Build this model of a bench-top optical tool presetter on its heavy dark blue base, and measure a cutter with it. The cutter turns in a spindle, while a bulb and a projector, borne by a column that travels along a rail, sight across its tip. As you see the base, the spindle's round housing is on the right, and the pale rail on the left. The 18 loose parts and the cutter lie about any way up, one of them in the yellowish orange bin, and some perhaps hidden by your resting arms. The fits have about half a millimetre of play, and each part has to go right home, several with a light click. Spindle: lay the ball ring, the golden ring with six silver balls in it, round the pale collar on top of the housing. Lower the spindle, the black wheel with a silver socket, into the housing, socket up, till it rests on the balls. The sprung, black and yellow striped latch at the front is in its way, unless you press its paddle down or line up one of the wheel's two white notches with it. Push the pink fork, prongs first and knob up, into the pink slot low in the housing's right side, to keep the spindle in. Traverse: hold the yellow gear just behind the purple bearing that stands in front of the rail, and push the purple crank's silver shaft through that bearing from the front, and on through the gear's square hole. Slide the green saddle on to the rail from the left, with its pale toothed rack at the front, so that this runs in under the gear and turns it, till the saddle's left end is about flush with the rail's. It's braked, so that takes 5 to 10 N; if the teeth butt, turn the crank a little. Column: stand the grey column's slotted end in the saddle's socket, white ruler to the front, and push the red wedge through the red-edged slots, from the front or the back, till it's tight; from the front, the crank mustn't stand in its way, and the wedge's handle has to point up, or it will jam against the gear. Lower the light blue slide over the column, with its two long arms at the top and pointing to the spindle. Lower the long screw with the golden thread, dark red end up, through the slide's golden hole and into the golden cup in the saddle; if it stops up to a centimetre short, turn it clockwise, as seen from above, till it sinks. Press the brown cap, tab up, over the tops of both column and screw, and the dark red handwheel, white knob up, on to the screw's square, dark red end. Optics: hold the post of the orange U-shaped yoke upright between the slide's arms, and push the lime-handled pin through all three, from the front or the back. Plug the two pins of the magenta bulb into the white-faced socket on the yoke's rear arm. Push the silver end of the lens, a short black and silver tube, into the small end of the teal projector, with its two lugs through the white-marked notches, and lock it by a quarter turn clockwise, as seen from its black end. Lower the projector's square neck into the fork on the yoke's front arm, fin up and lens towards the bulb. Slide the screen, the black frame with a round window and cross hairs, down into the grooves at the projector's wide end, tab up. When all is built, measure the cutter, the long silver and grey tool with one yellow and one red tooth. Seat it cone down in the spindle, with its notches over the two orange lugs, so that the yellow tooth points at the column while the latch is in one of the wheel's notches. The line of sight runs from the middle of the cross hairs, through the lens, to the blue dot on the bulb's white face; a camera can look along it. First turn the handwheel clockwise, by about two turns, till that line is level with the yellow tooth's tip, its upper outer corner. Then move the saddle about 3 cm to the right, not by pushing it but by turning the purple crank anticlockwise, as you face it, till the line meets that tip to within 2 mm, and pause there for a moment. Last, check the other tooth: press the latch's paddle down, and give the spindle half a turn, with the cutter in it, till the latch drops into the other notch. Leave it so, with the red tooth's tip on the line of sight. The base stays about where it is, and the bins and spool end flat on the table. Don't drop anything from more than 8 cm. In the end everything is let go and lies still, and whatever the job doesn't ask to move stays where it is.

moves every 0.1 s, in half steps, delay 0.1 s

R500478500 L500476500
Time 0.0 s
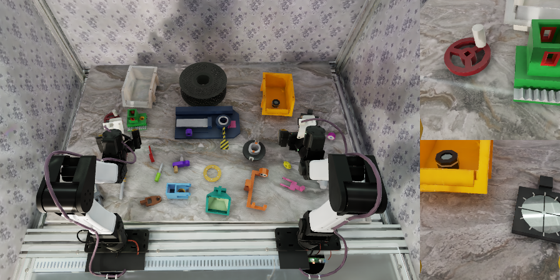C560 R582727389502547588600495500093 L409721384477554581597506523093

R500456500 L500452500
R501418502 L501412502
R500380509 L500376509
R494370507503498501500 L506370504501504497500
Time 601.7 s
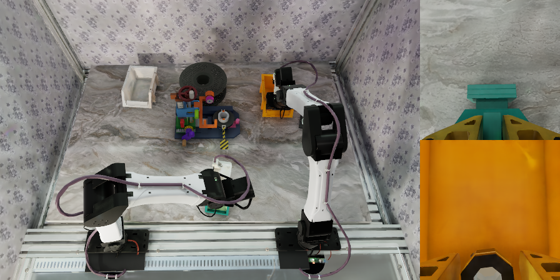C560 R568736424503585553600496501039 L501718328506594534599499485010

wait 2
R499500498498500501478
R499500498499500503478
R500500500501500502487
R497500499501500502488
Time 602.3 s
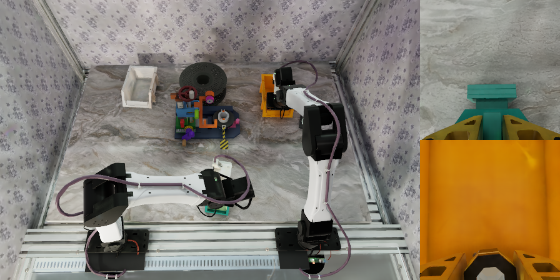C560 R568736424503585553600496501030 L501718328506594534599499485010

R497500499501500502488
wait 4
R497500499500500500514
R499500498500500500505
hold
hold
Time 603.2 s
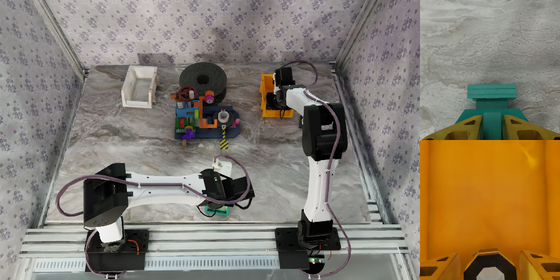C560 R568737424503585553600496501035 L501718328506594534599499485010

hold
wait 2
R499498498
R500498496
R499500492
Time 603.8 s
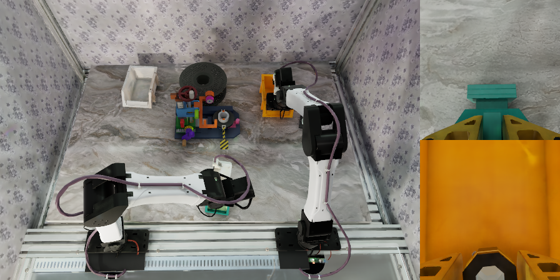C560 R568737423503585552600496501035 L501718328507594534599498485010

R496496491
R497492493
R501488493
R500488496
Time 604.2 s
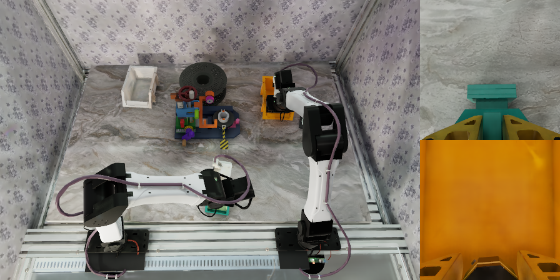C560 R568738422503585552600496501035 L501718328507594534599498485010

R499488498
R500488500
R500488500
R500488500503500501494
R500488500503500501494
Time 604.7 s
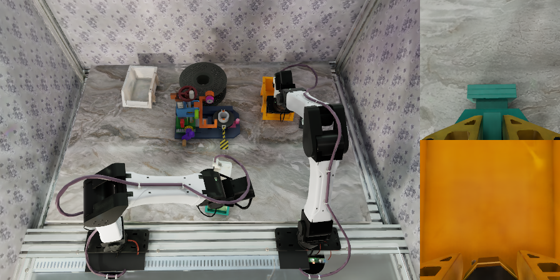C560 R568738421503585552600496501033 L501718328507594534599498485010

R498488501
R499488503
R499488503
R500488504
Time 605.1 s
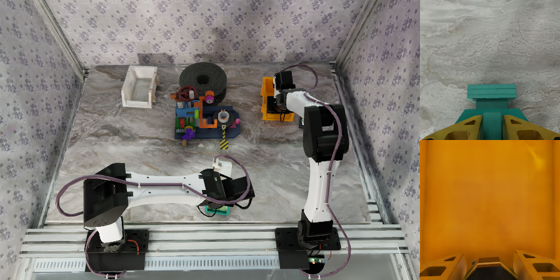C560 R568738421503585552600496501030 L501718328507594534599498485010

R500490504502500499487
R500492504502500499487
R499494503502500499488
R499494503502500499488
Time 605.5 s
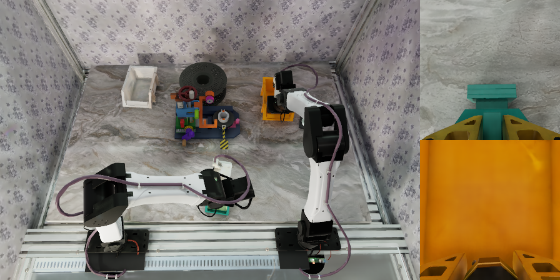C560 R568738421503585552600496501030 L501718328507594534599498485010

R499496503502500499488
R499496503
hold
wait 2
R498500501500500500514
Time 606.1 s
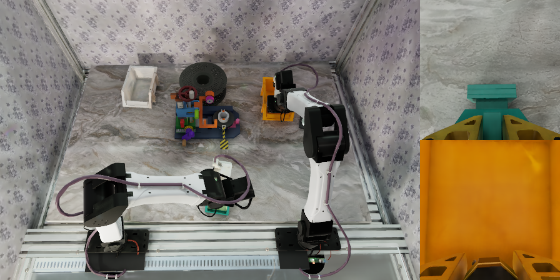C560 R568737421503585553600496501030 L501718328507594534599498485010

R500500500500500500506
R500504496485500500500
R502506490472502502500
R502510486460502503500
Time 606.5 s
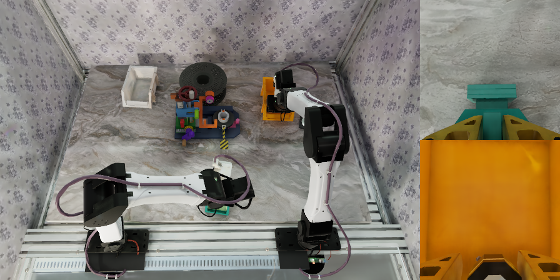C560 R567731424503585552600496501036 L501718328507594534599498485010

R502540471447502504500
R506576445432502505500
R503590430425502504500
R504582426424504506500
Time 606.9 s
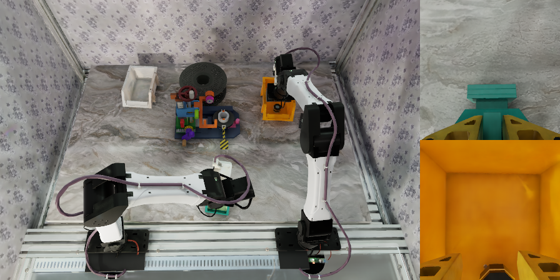C560 R567730425503592540600497502036 L501718328507594534599498485010

R504572428426504505500
R506566431439504506500
R508564430450504505500
R508562430458504504500
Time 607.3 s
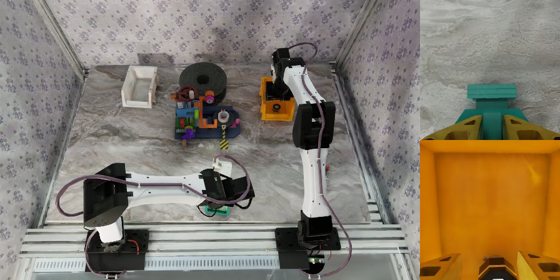C560 R566731422502597523600498502036 L501718328507594534599498485010

R508554450467504504500
R508552464474504505500
R507552468477504504500
R508550470479504503500
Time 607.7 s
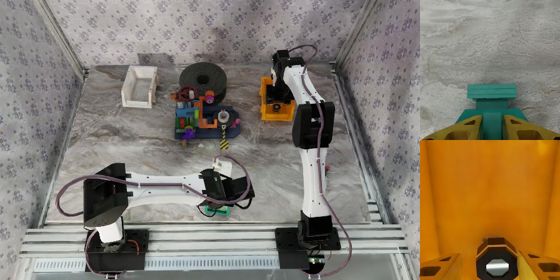C560 R567732419501598518600498501036 L501718328507594534599498485010

R502546471479502503500
R496544471481500502500
R496544471481498502500
R496544471483498501500
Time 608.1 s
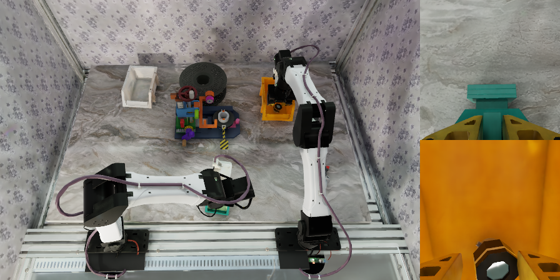C560 R568732419501599517600499500036 L501718328507594534599498485010

R496544471483498501500
R496544471483498501500
R496544471483498501500
R496544471483498501500
R496544471483498501500
R496544471483498501500
R496544471483498501500
R500500500500500500500
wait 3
R497498499
R495494498
R493492499
R494488501
R493488499
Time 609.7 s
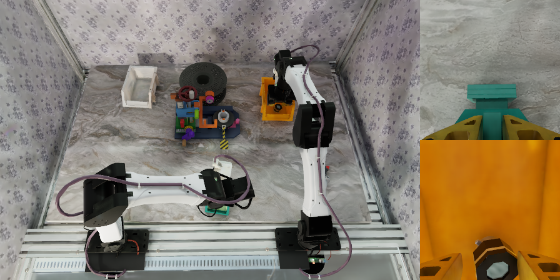C560 R568732418502599515600499499036 L501718328507594534599498485010

R492488497
R491488495
R494490492
R497488493
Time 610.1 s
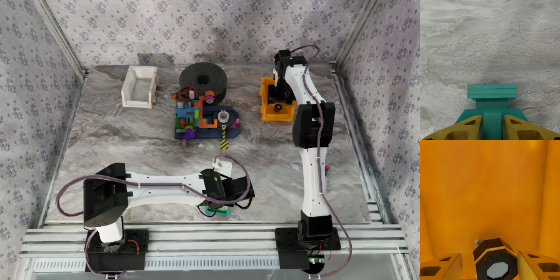C560 R568732418502599515600499499036 L501718328507594534599498485010

R497488493
R495488498
R495486498
R496486500
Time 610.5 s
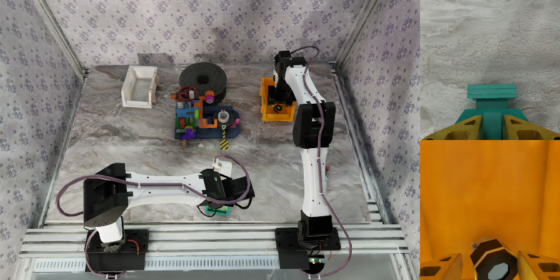C560 R568733417502599514600499499036 L501718328507594534599498485010

R496484500
R496478506508498499500
R496468515513498499500
R496468515513498499500
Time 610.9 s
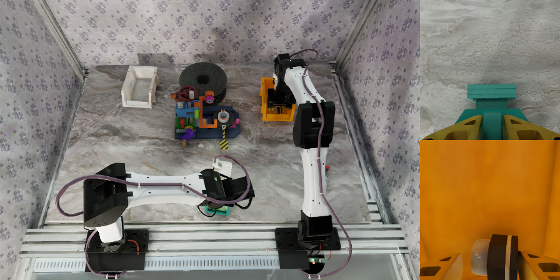C560 R568734415501599511600499499036 L501718328507594534599498485010

R496468515513498499500
R496476515510498498500
R496490511506498499500
R498502505
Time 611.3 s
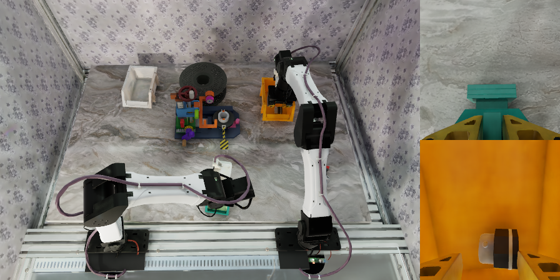C560 R567731417501599515600499499036 L501718328507594534599498485010

R502504504
R503504501
R503504501
R502504499
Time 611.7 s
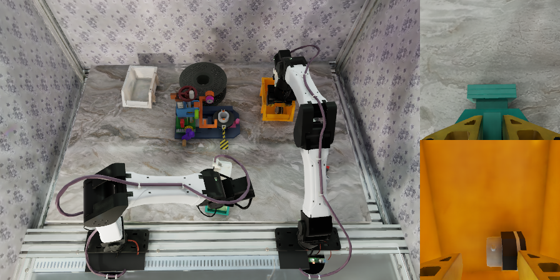C560 R567730417501599516600499499036 L501718328507594534599498485010

R504504498
R504504498
R502504499
R502504499
R502504499
R502504495
R502506490
R502506486
R502498486
R501500488
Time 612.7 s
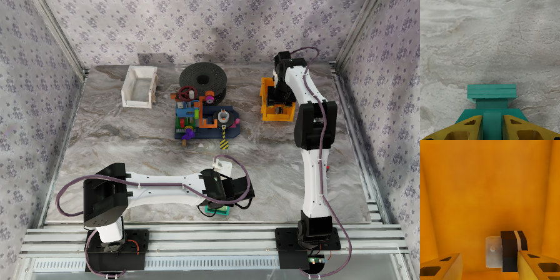C560 R567732416501599516600499499036 L501718328507594534599498485010

R501504493
R501506497
R501510497
R501512497
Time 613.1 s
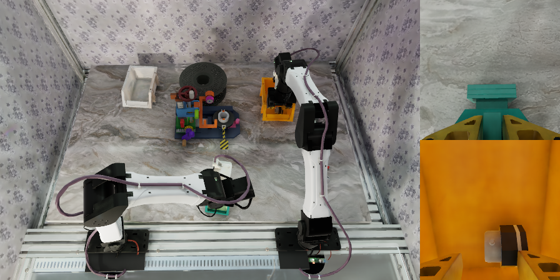C560 R567732415501599516600499499036 L501718328507594534599498485010

R501514497
R501514497
R501514497
R501514497
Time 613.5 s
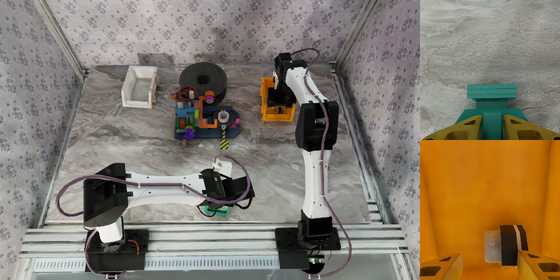C560 R567732415501599517600499499036 L501718328507594534599498485010

R501514497
R501514497
R501514497
R501514497
R501514497
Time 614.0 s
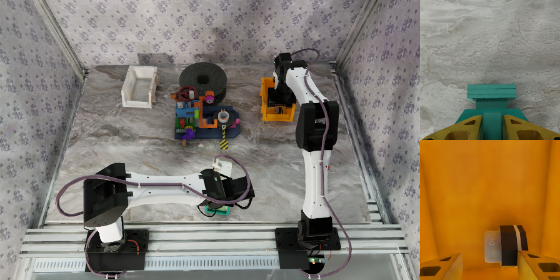C560 R567732415501599517600499499036 L501718328507594534599498485010

R501512497
R501512497
R501514497
R501512497
R501512497
R501512497
R501512497
R501512497497500499493
R501512497497500499493
R499512498
R495512498
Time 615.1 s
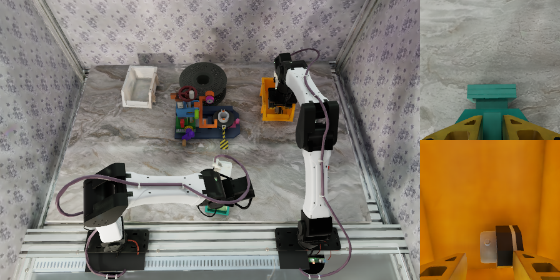C560 R568732415503598517600498499030 L501718328507594534599498485010

R495512498
R495512498
R495512498496500502494
R495512498497500503494
R493512499
R493512499
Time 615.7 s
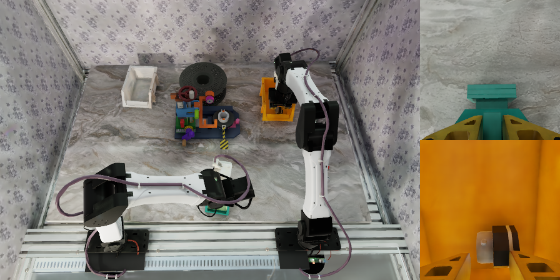C560 R568732415504598517600496499024 L501718328507594534599498485010

R493512499
R493510499
R493512499497500503493
R493510499497500503493
R493510499
R492510497
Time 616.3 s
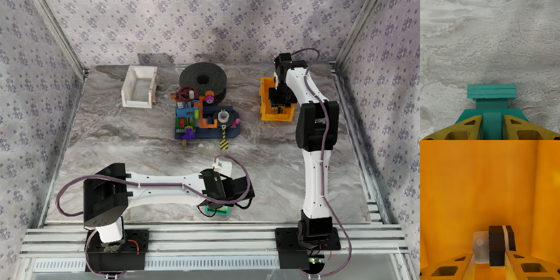C560 R569732415504598517600496499019 L501718328507594534599498485010

R492510497
R492510497
R492510497497498503493
R492510497497498503493
R492512497
R491512495
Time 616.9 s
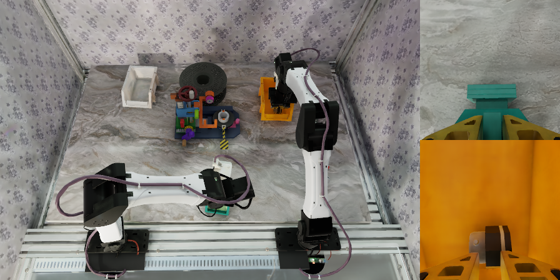C560 R569732415504598518600496499013 L501718328507594534599498485010

R491512495
R493512494
R493512494
R493512494
R493512494
R493512494
R493512494
R493506494
R493500494
R493494494
R493490494
R493490494
R495488494
R498488495496500502523
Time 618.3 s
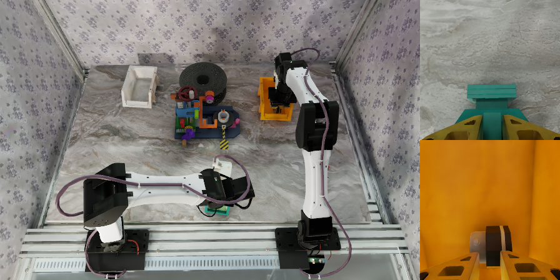C560 R568732416502598518600498499012 L501718328507594534599498485010

R498488495496500500523
R502490495497500497512
R511490491495502494500
R511490491497502493500
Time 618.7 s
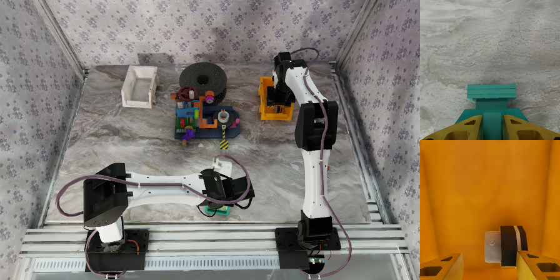C560 R566732416499598518600501500034 L501718328507594534599498485010

R511490491498502495500
R510490493498500495500
R510490493
R507490497
